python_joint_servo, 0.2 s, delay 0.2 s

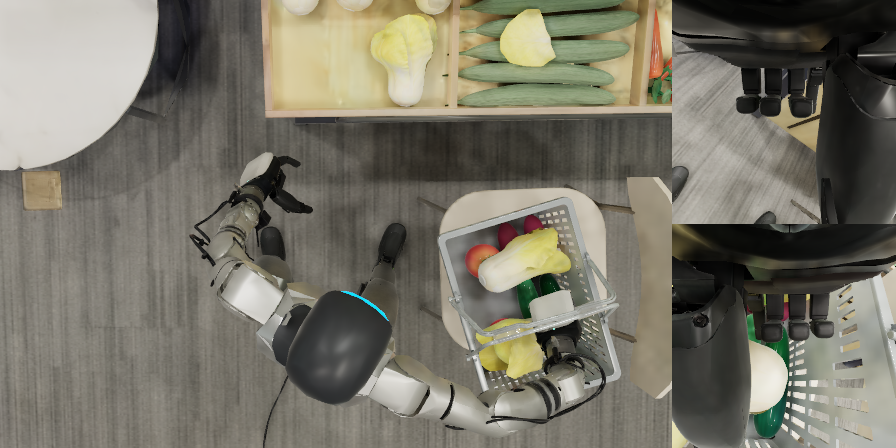R joints -23 -72 31 53 -93 -42 -39, 183 -418 303, -34 -16 -93, 67 65 -36, 99, tips -60 47 186, -63 163 191, -53 90 120, -71 98 115, -89 105 108. L joints -5 22 -19 63 -4 -17 5, 154 192 154, 36 -70 -61, -59 -68 43, 107, tips -27 -42 191, -29 -165 198, -30 -90 129, -51 -94 125, -70 -101 123. Camera 232 105 1731, -7 -2 -100, 54 -84 -2
right.servo_j([-0.398, -1.256, 0.547, 0.926, -1.620, -0.741, -0.687])
right.gripper.move(0.099)
right.move_thumb(-0.060, 0.047, 0.186)
right.move_index(-0.063, 0.163, 0.191)
right.move_middle(-0.053, 0.090, 0.120)
right.move_ring(-0.071, 0.098, 0.115)
right.move_little(-0.089, 0.105, 0.108)
left.servo_j([-0.089, 0.380, -0.328, 1.099, -0.075, -0.302, 0.095])
left.gripper.move(0.107)
left.move_thumb(-0.027, -0.042, 0.191)
left.move_index(-0.029, -0.165, 0.198)
left.move_middle(-0.030, -0.090, 0.129)
left.move_ring(-0.051, -0.094, 0.125)
left.move_little(-0.070, -0.101, 0.123)

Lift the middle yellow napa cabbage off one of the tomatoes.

right.servo_j([-0.477, -1.221, 0.613, 0.985, -1.715, -0.754, -0.732])
right.gripper.move(0.095)
right.move_index(-0.063, 0.164, 0.191)
